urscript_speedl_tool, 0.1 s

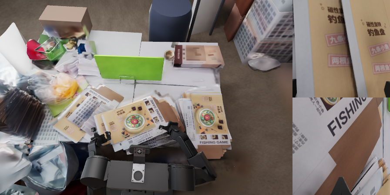R 196 1281 525, -9 67 74, 17 -72 67, 0. L -315 1308 438, 18 72 67, 89 -42 20, 99. Camera 1410, 1 86 51, 100 -1 0

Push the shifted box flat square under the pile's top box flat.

speedl(in_tool([0.000, 0.000, 0.000, 0.00, 0.00, 0.00]), a=5) # right
rq_move(255) # right
speedl(in_tool([-0.004, 0.045, 0.021, 0.00, 0.00, 0.00]), a=5) # left
rq_move(2) # left
